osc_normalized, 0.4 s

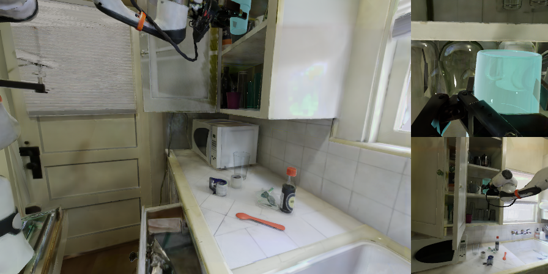R 761 -33 712, 95 -28 -12, 28 96 -1, 71. Camera 235 -569 386, 55 81 -19, 83 -56 1

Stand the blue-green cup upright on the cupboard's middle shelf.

[0.171, -0.052, -0.064, 0.000, 0.000, 0.000, 0.31]
